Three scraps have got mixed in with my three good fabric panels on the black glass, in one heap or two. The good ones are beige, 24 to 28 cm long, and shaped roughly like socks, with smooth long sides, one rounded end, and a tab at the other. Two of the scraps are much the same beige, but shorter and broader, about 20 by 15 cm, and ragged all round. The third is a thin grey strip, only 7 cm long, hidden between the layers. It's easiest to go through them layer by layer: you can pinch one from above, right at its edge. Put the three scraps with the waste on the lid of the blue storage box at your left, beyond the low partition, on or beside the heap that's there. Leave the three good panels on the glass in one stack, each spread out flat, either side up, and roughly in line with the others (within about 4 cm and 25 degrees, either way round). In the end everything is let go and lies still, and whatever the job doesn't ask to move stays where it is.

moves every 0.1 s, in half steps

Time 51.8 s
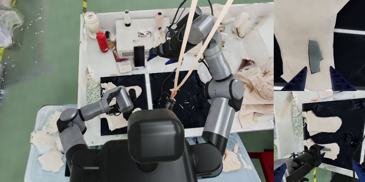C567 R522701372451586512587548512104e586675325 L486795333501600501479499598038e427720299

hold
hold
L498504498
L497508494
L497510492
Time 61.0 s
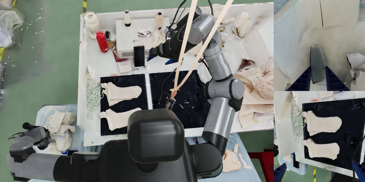C567 R522701372451586512587548512104e586675325 L355822294485598509499491600024e389701257

hold
hold
hold
hold
L500500500500500500517
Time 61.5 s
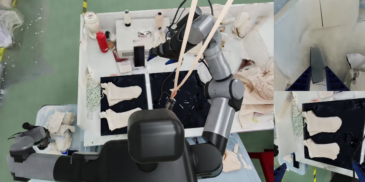C567 R522701372451586512587548512104e586675325 L355823294485598509499491600025e389701257

L500500500500500500517
L500500500500500500514
L501502496
L501502496
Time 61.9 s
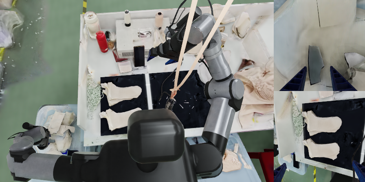C567 R522701372451586512587548512104e586675325 L355822294485598509499491600039e389700257

L501502496
hold
L506478499500502500500
L508454501500504500500
L512410511500510500500
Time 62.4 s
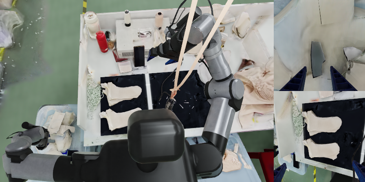C567 R522701372451586512587548512104e586675325 L356816293485598508501492600040e388693255

L520382513502512500500
L522366517504514501500
L530368516502514500500
L533368522502516500500
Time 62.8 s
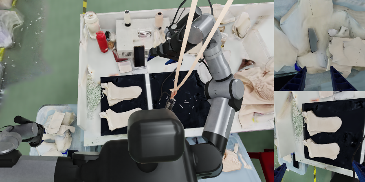C567 R522701372451586512587548512104e586675325 L360790295485598510510492599040e388669251

L535368523504518499500
L552376527504522501500
L568386529504524501500
L594408536504532499500
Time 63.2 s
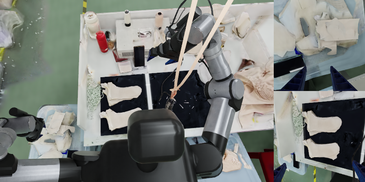C567 R522701372451586512587548512104e586675325 L371766299486598514525490596040e395651247

L606424540504536501500
L623450544504540501500e529456502
L631468547504542501500e518474512
L635484542502542502500
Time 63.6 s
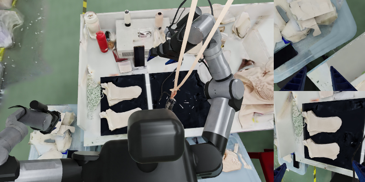C567 R522701372451586512587548512104e586675325 L392757306489598518547489588040e399643246

L635488544504542501500
L635494544504542499500
L635496542504542499500
L635502542506538499485
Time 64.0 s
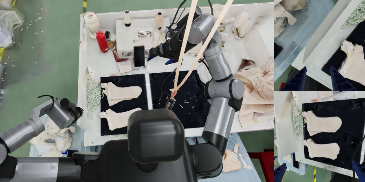C567 R522701372451586512587548512104e586675325 L419757314494597522570489570040e393655252

L635508540506534499485
L635514540506532499491
L632518539506530499500
L630528533504528501500
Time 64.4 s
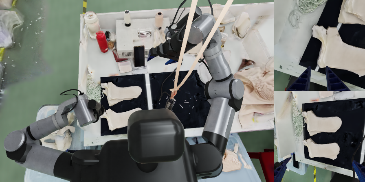C567 R522701372451586512587548512104e586675325 L448762322499597525585487551025e393695273

L629536531504528501500
L629540529502526500500
L625540528502524500500
L621540528502524502500
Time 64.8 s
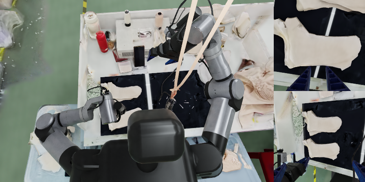C567 R522701372451586512587548512104e586675325 L475770327504596526593487534025e410710293

L619542526502524502500e597520574
L613540527502520502500e593510562
L607538530502520502500
L591546530502516502500
